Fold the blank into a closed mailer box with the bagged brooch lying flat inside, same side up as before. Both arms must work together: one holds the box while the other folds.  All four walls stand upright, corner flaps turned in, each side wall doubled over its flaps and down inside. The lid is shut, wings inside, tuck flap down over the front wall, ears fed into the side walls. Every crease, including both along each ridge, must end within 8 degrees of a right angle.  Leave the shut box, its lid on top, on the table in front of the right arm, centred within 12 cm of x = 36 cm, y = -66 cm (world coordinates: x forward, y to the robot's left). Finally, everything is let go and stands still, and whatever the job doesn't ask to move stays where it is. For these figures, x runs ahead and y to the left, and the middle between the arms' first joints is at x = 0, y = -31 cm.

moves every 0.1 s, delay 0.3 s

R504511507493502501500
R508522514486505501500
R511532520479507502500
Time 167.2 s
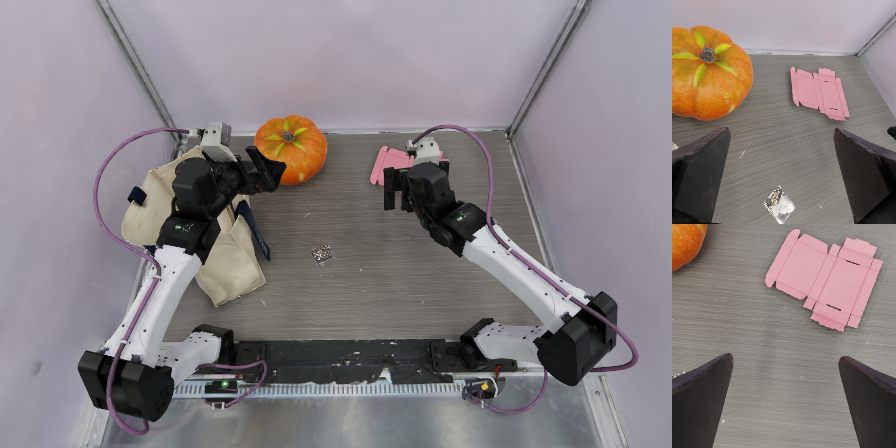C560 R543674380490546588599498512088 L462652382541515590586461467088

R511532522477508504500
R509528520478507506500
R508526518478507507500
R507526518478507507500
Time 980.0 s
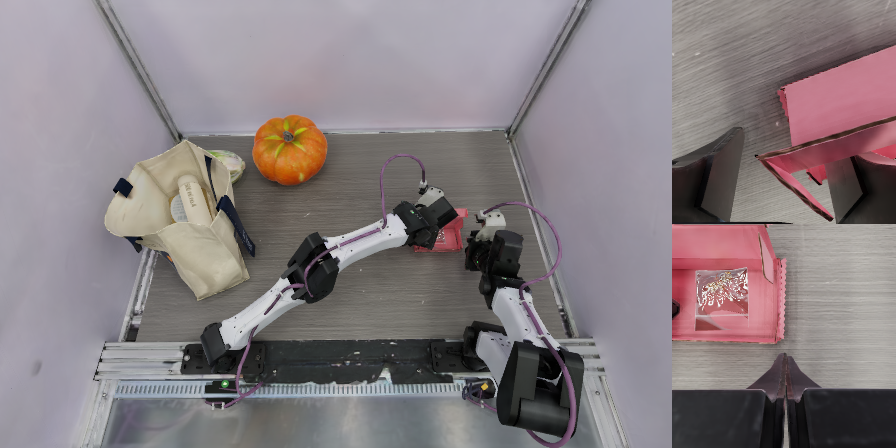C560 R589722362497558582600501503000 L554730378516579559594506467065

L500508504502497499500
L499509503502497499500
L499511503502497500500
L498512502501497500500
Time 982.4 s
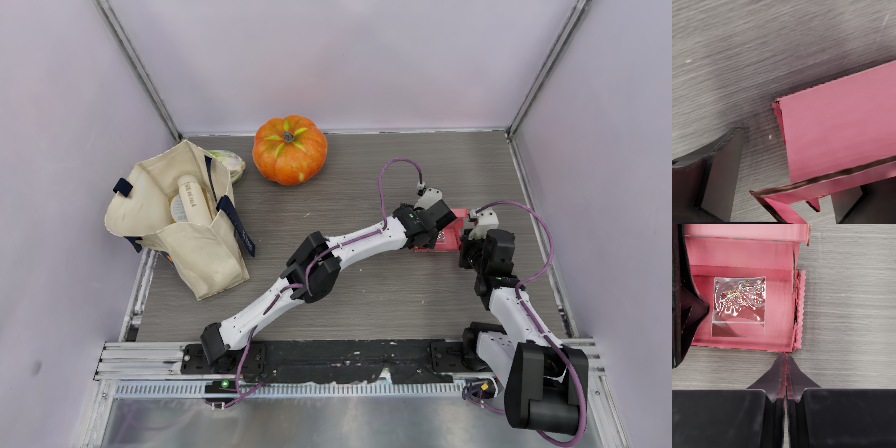C560 R584722364494556583600500507000 L555732380517577562595502470065

R499514497499504501500 L495509497498500504500
R499513497499503501500 L495509497498500504500
R501513497498503501500 L495509497498501504500
R500513496497503501500 L495509497498501504500
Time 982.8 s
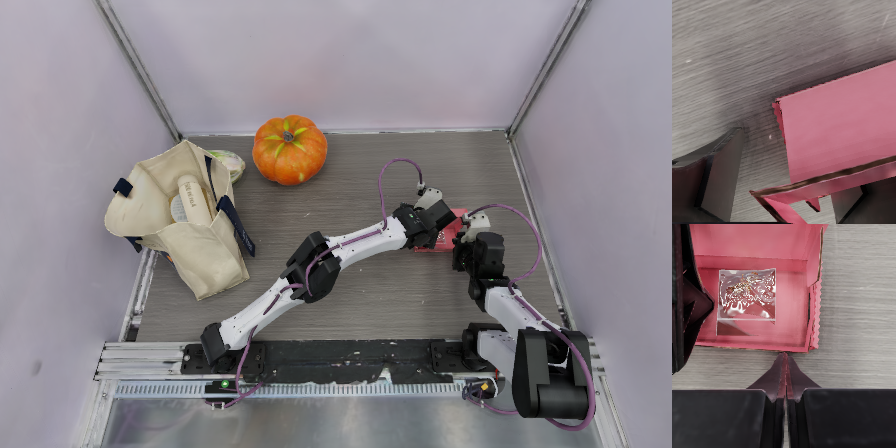C560 R582726364495556582600500506000 L555732380517577562595502470065

R500512495497503501500 L495509497498501504500
R500511496497502500500 L495509497498500504500
R500510497498502500500 L495510497498500504500
R500509497 L495509497498501504500
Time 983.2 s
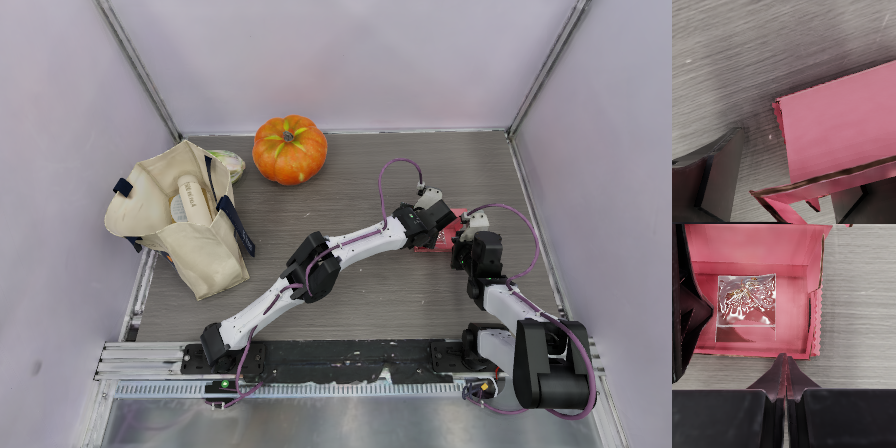C560 R582727366495556583600500506000 L555732380517577562595502470065

R500508497 L495509497498501504500
R500507497 L495509497498501504500
R500507497 L495510497498500504500
R500507497 L495509497498500504500
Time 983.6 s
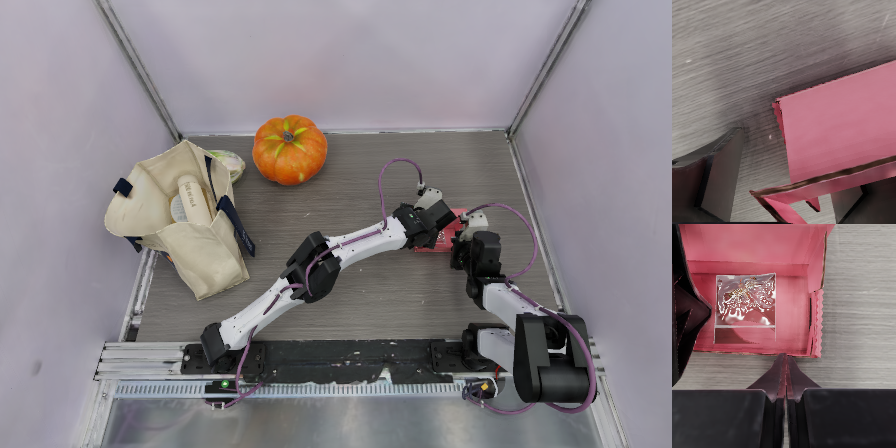C560 R582728366496556583600500505000 L555732380517577562595502470065

R500507497 L495509497498500504500
R500506497 L495509497499501503500
R500506497 L495509498499500503500
R500505496 L495509497499500503500
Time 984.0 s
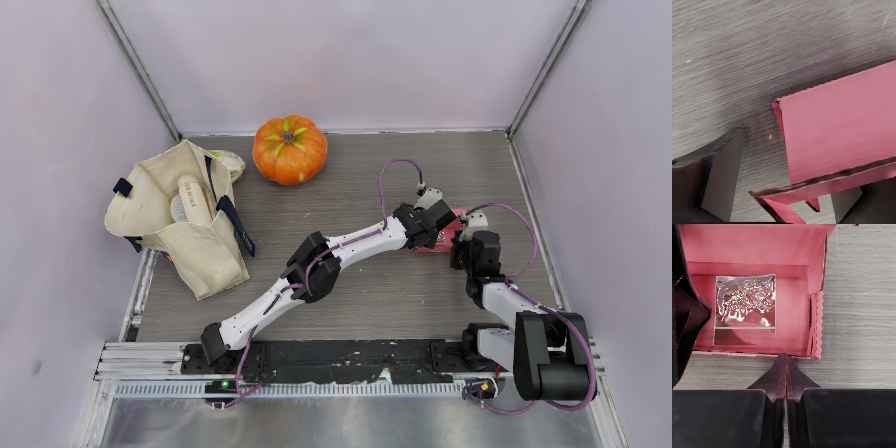C560 R582728366496556583600500505000 L555732380517577562595503470065

R500505496 L495508498499501503500
R500505496 L495508497499501503500
R500505496 L495509497499501503500
R500505496 L495508497499501503500
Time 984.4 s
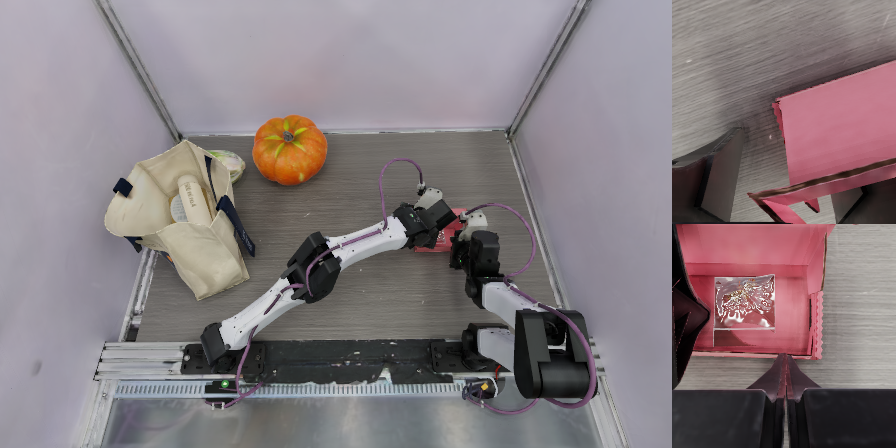C560 R582728367497556583600500504000 L555732380517577562595503470065

R500505496 L495509497499501503500
R500505496 L495509498499501503500
R500505496 L495509498499501503500
R500504497 L495509497499501503500
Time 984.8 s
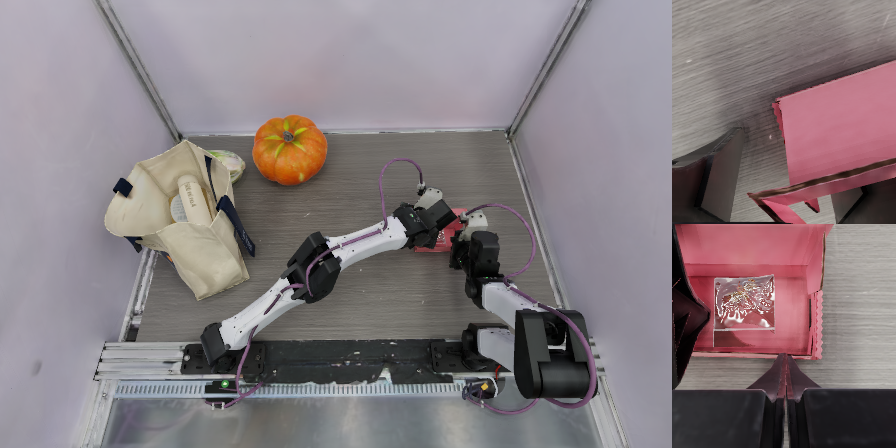C560 R582728367497556583600500504000 L555732380517577562595503470065

R500504497 L495509497499501503500
R500504497 L495509497499501503500
R500504497 L495509497499501503500
R500503497 L495509497499501503500
R500499500 L495509497499501503500
R500492504 L495509497499501503500
